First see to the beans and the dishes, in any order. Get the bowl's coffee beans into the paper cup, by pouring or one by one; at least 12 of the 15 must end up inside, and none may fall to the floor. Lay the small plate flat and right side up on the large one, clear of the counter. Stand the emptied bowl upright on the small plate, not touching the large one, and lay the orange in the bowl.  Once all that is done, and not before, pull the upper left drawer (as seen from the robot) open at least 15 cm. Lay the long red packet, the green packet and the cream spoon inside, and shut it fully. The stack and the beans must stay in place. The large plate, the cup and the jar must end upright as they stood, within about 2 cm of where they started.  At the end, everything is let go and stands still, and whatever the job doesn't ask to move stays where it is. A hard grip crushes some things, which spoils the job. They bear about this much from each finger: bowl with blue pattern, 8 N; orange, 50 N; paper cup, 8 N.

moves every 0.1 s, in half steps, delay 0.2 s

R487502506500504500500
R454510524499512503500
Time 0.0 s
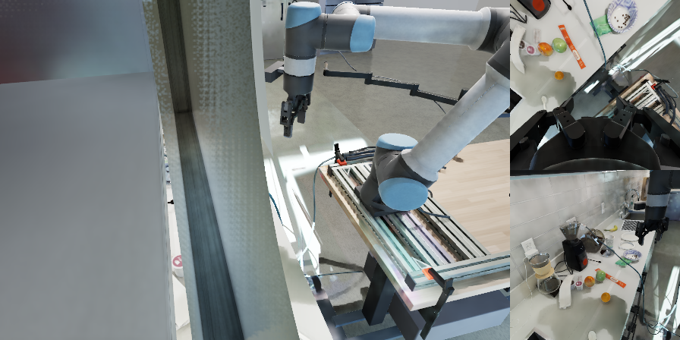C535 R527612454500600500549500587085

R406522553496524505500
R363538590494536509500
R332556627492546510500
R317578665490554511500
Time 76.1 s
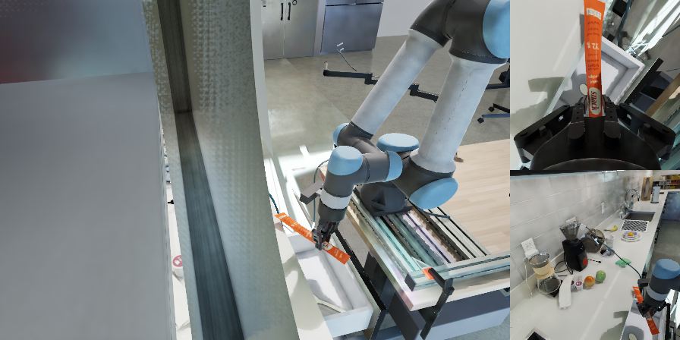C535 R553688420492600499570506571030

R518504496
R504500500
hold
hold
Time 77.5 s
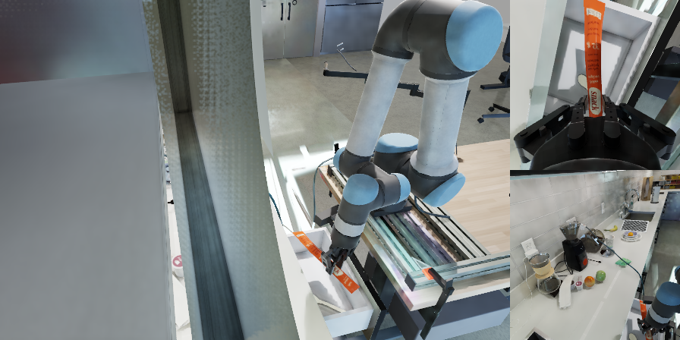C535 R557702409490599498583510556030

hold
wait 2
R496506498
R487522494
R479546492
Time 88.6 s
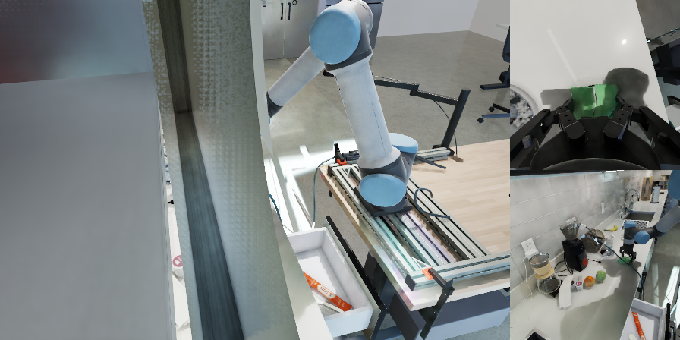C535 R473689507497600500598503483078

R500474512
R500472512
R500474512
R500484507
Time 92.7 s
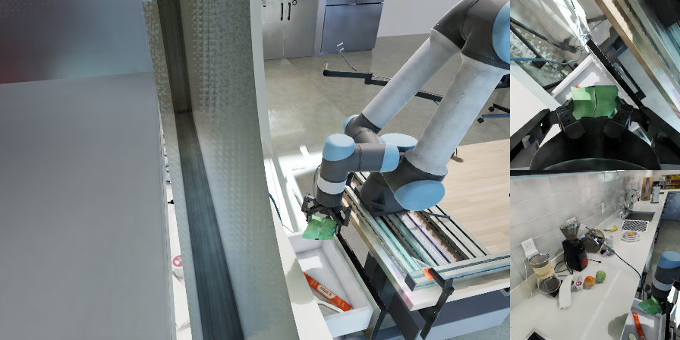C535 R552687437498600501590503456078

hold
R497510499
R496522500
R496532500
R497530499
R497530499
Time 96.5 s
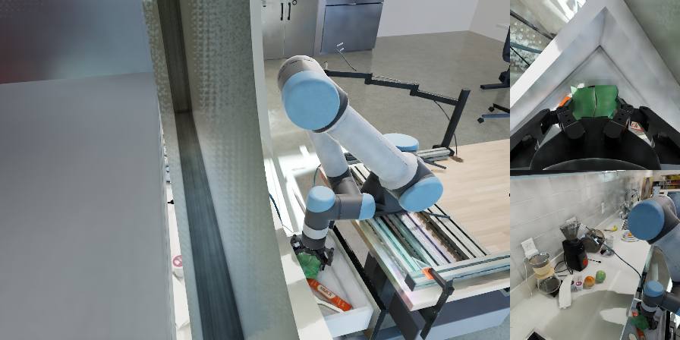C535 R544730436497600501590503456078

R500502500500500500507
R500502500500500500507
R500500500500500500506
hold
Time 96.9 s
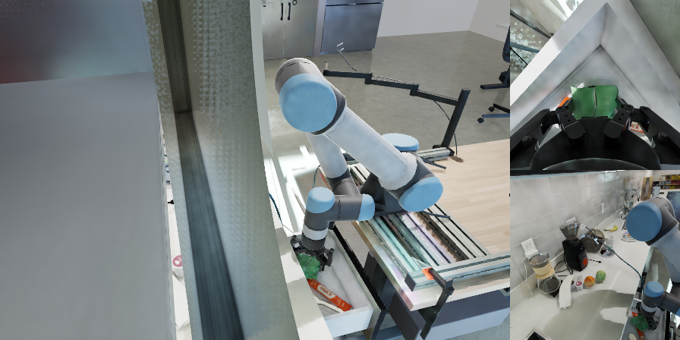C535 R544730436497600501590503456085

R503488501
R504476500
R506468501
R506472501
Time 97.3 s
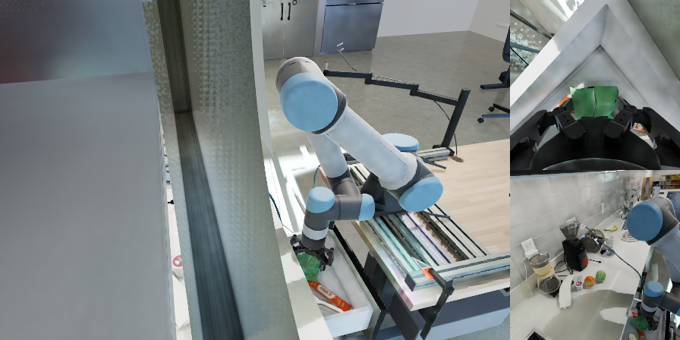C535 R545729436497600501590503456085

R506470501
R506468501
R506466501
R507472500
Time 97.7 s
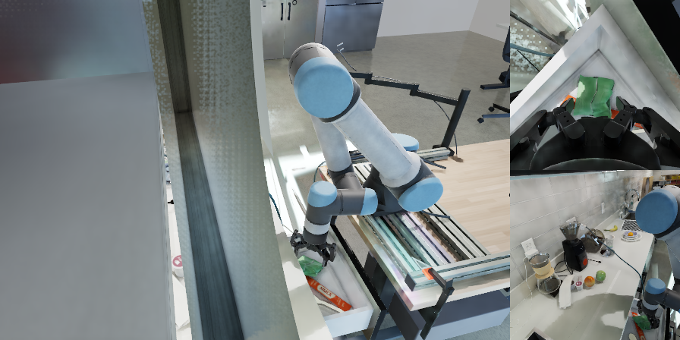C535 R545724436497600501590503456085

R504482500
R503492501
hold
hold
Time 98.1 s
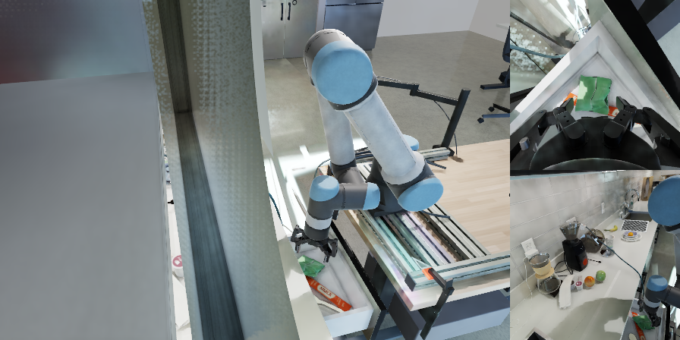C535 R546719436497600501590503456085

hold
R502496499501496502500
R502484496503480501500
R504468495506460499500
R507454493511442498500
R511444491512432497500
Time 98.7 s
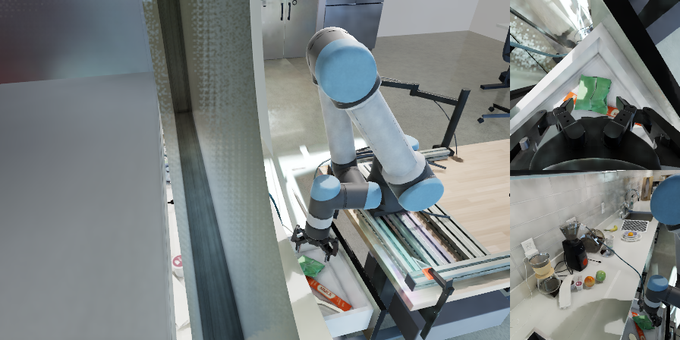C535 R547717436497600503594503466085

R515440491512426497500
R516438492511426495500
R518446496510432496500
R517456497510446496500
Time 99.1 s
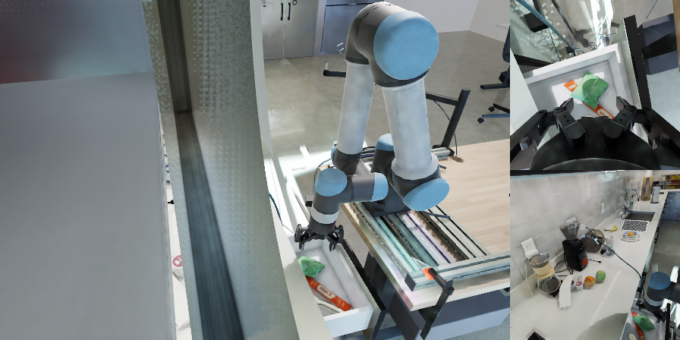C535 R549707434497600509600502510085

R512472497506466499500
R505486497504484500500
hold
hold
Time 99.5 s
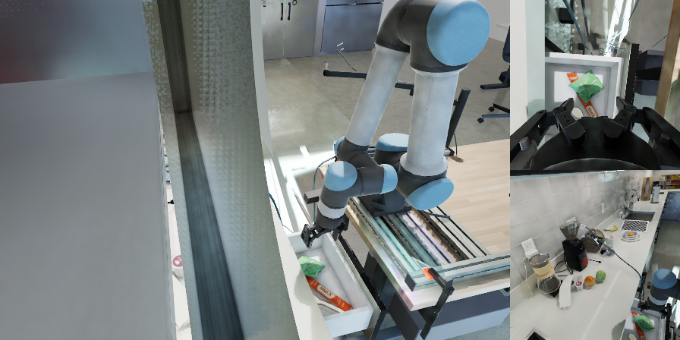C535 R552701434496599512594500535085

hold
hold
R505500497500494500500
R518500487503476498500
R537500472509450495500
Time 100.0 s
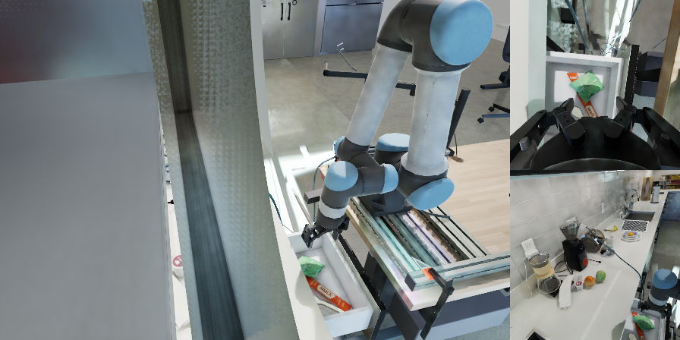C535 R552700434496599513593500536085

R556498461515424493500
R570498454516406492500
R580496455518394491500
R586496461523390491500
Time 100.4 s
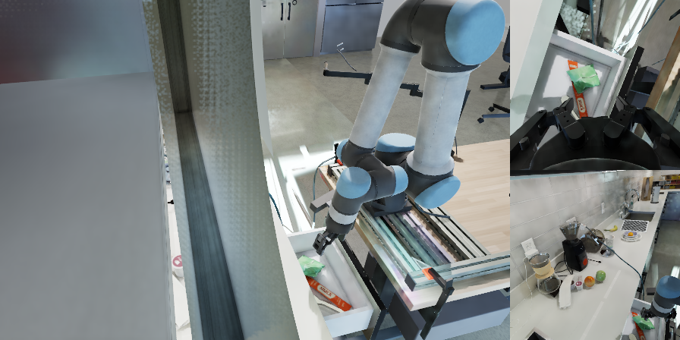C535 R559700429494598517576494564085

R586496468524390492500
R581496476524398492500
R569496483519410493500
R555496490516430495500
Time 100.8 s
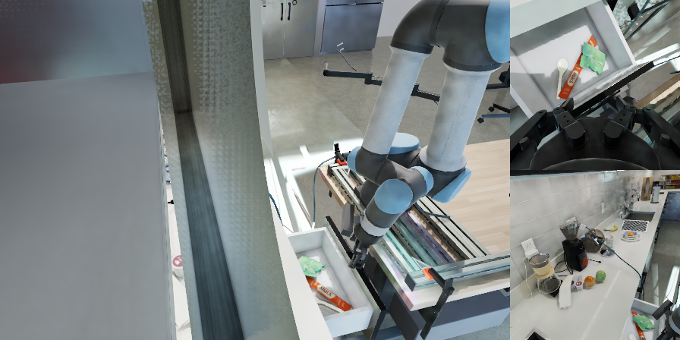C535 R576700421484596523510478597085

R533496496511456498500
R515498498506480499500
hold
hold
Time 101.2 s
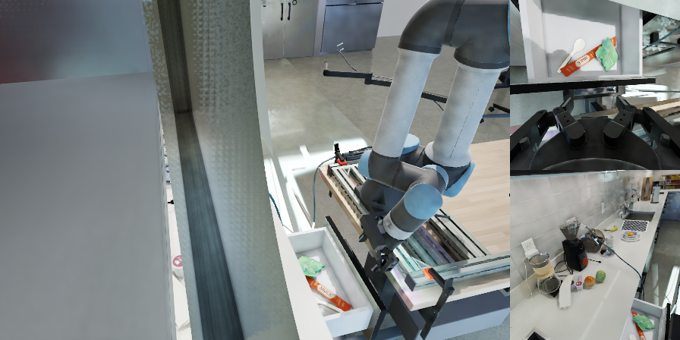C535 R583699420478594525478471593085

hold
hold
R500512500500500500460
R497524499500500500460
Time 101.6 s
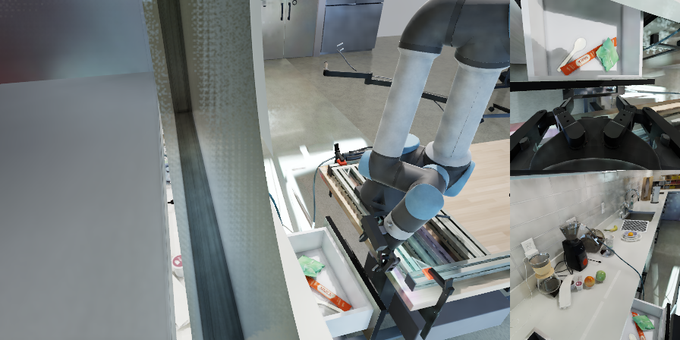C535 R583699420478594525477471593085

R497530499500500500460
R498530501500500500460
R498532501500500500460
R498530501500500500460
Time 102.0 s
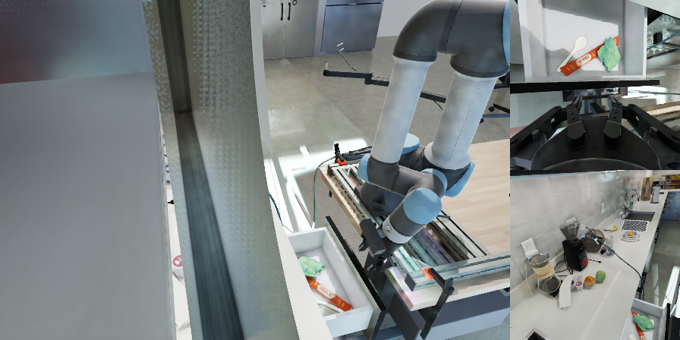C535 R583703419478594524477471593043

R494524501500500500472
R491520501501500502488
R491514501
R493508500
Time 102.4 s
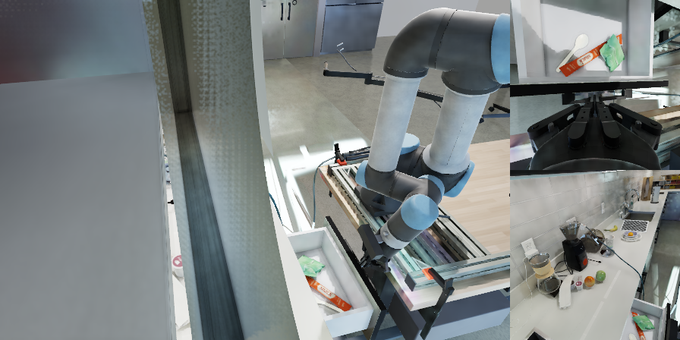C535 R582708419477594524477471593001

R493502500
R493502500
R493502500
R490502499499500503499
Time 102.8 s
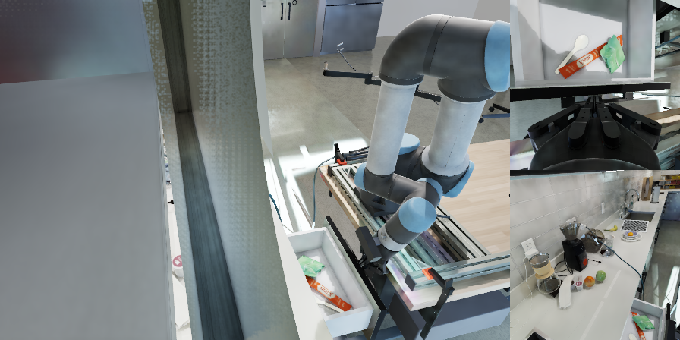C535 R581709419477594524477470593001

R487504498
R486504497
R483504496499500503499
R479504497498500504499
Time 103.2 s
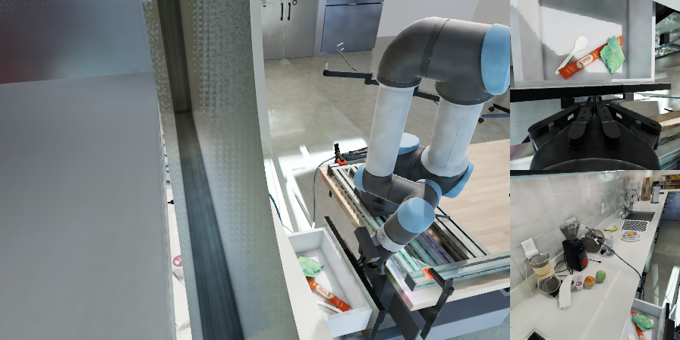C535 R579709419476594524478471593001

R471506495494498506499
R468506494493498504499
R468508494493498504499
R468508494495500503499
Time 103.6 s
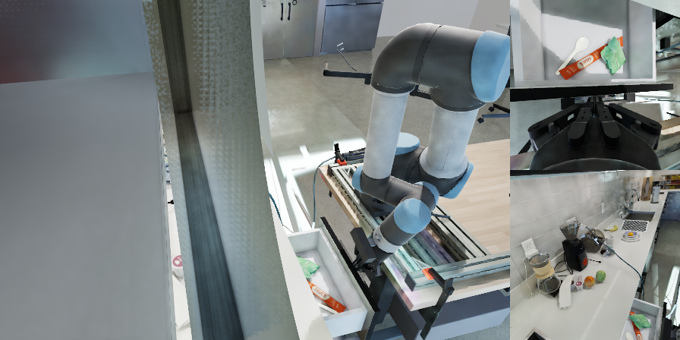C535 R575710417473594521477473594001

R471508495495500503499
R468506494493498504499
R468508494493498504499
R468508494493498504499
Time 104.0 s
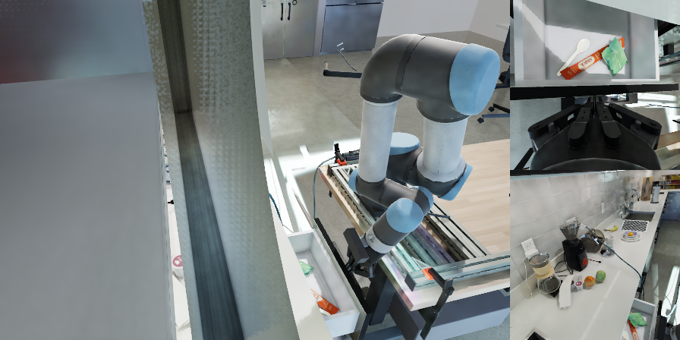C535 R569711416470594517477476594001

R468508494493500504499
R470508493493500504499
R470508493494500506499
R470508493494498506499
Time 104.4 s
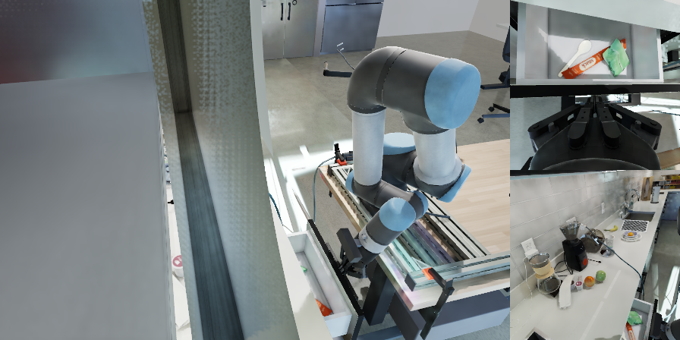C535 R564712415468594513477479595001

R467508492493498504499
R465508493493500504499
R467508492495500503499
R468508494493500504499
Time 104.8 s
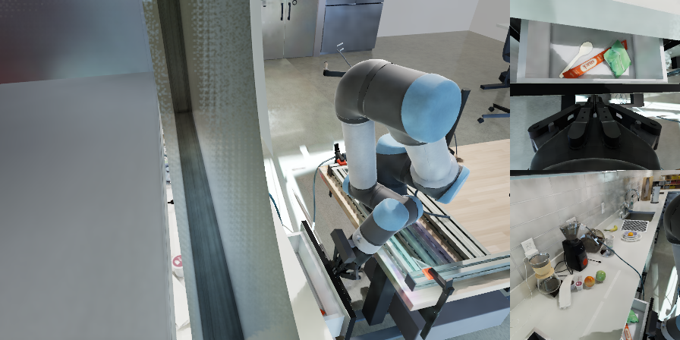C535 R558713414465593509477482596001

R470508493493498504499
R468508494493500504499
R467508492493500504499
R467508492493500504499
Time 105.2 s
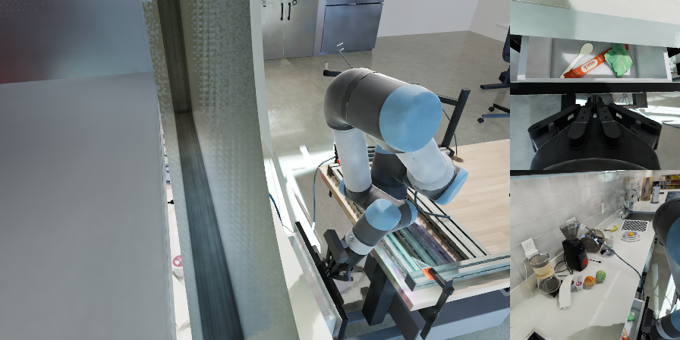C535 R552715412462592505477485596001

R470508493493498504499
R468508494494500506499
R467508492493500504499
R467508492493500504499
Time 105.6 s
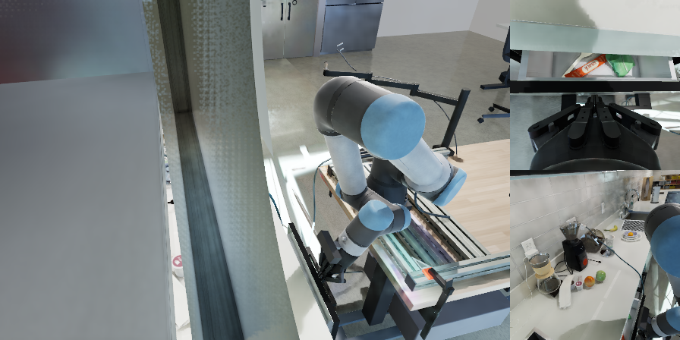C535 R547716411459591501477488597001

R470508493495498503499
R468506494496500505499
R467504492497500507499
R465502493497500507499
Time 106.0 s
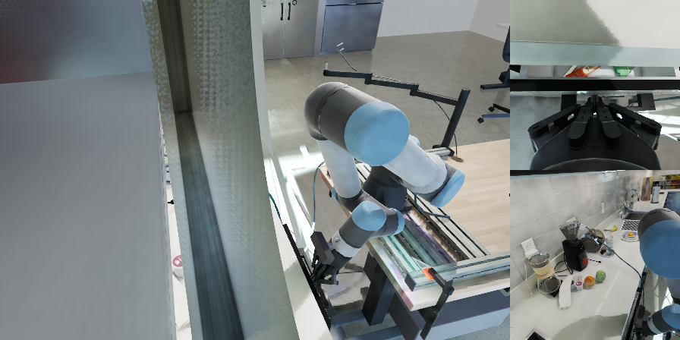C535 R542717410457590498477491597001

R467502492499500506499
R468502494499500506499
R474502495
R476502496499500506499
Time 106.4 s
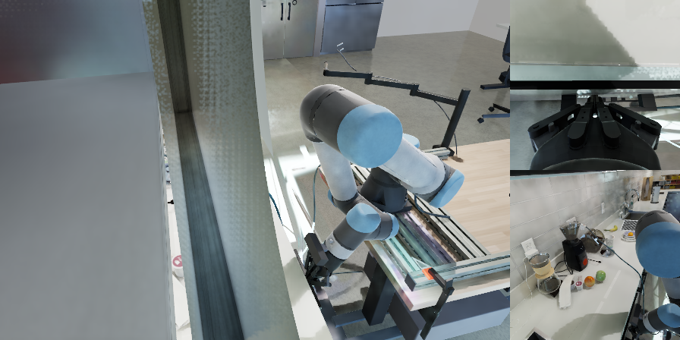C535 R535717408453588497477491597001

R482502497
R483500496
R490500499
R490500499
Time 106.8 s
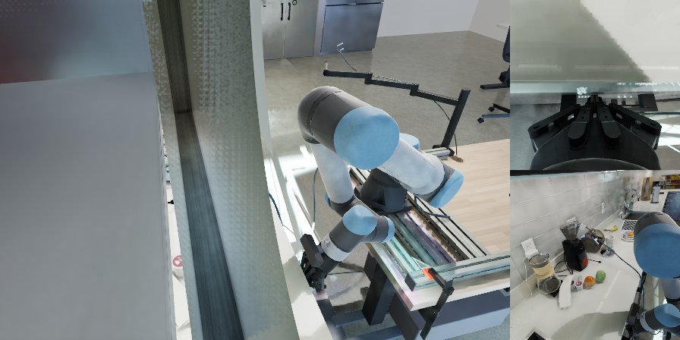C535 R532717408451587496477491597001

R493500500
R493500500
R496500500
hold
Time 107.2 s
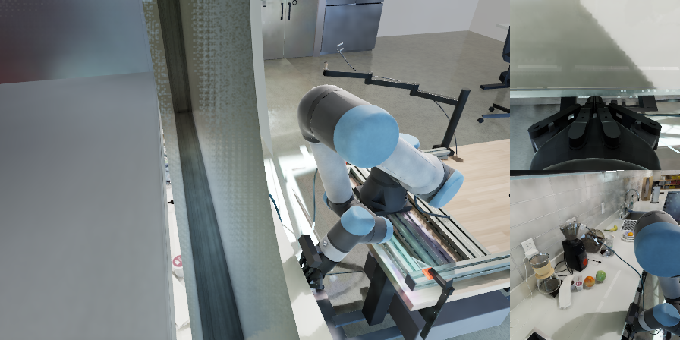C535 R531717407451587496477491597001

R503488501
R510478501
R514470500
R513478502
R513480502500500500540
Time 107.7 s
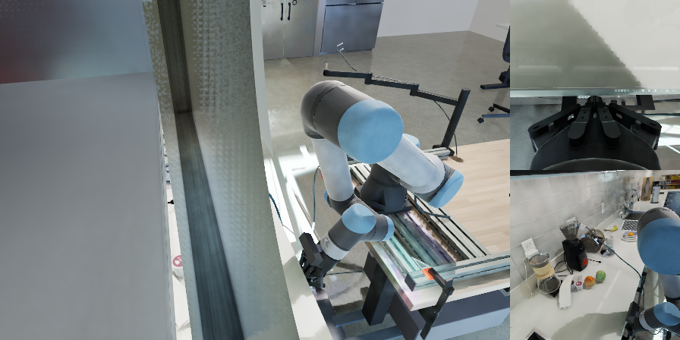C535 R532714407451587496477491597001

R518478503500500500540
R521474503500500500540
R515482502500500500540
R515482502500500500540
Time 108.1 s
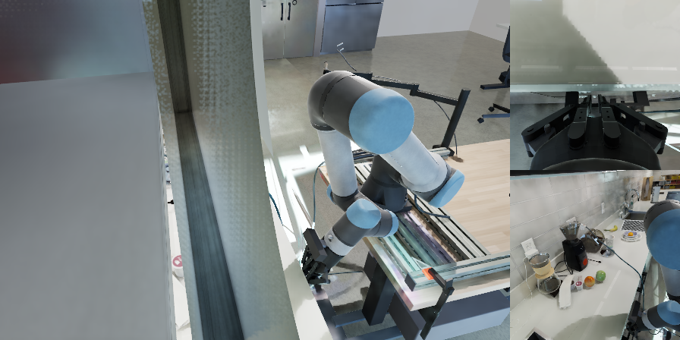C535 R535710408451587496477491597028

R518480503500500500540
R524474504500500500532
R515484502500500500519
R515482502500500500507
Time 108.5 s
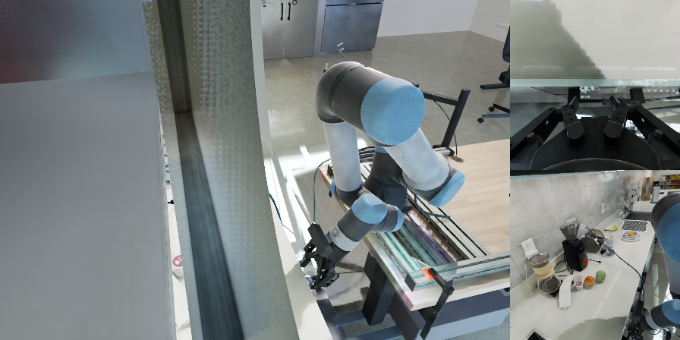C535 R538707408451587496477492597078

R517480504
R522474505
R515482502
R508492502
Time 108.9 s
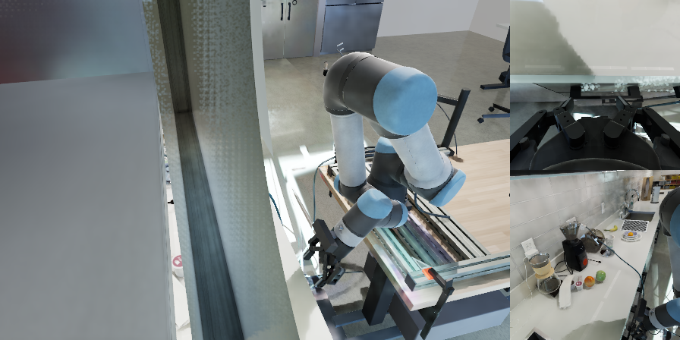C535 R540703409451587496476492597085

hold
hold
hold
hold
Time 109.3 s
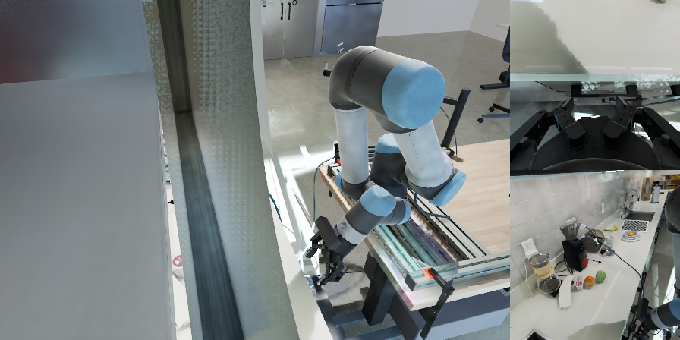C535 R541702409451587496476492597085

hold
hold
hold
hold
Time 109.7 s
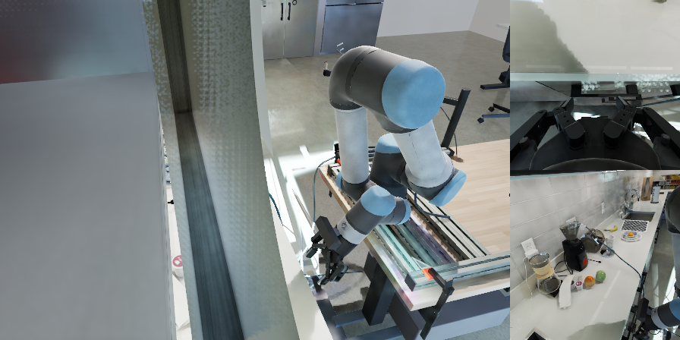C535 R541702409451587496477492597085

hold
hold
hold
hold
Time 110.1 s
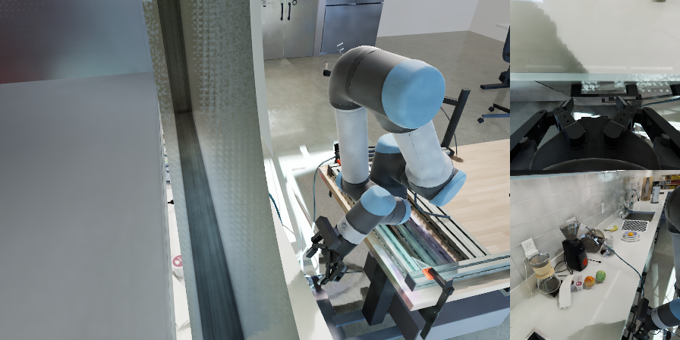C535 R541702409451587496477492597085

hold
hold
hold
hold
